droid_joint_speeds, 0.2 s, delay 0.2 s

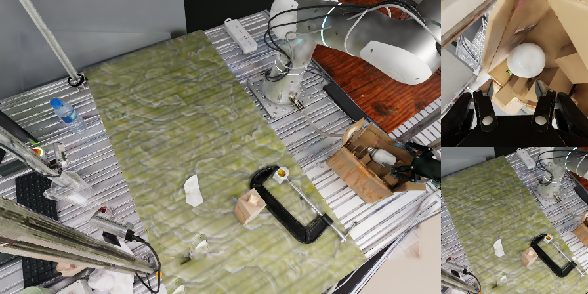R joints 83 -62 43 58 -16 -29 -16, 465 73 152, -78 -6 -62, 49 -68 -55, 59. Camera 499 -614 894, -38 25 -89, 48 88 4

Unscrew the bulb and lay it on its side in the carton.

[0.15, 0.00, 0.00, -0.51, 0.02, -0.43, 0.00, 0.39]
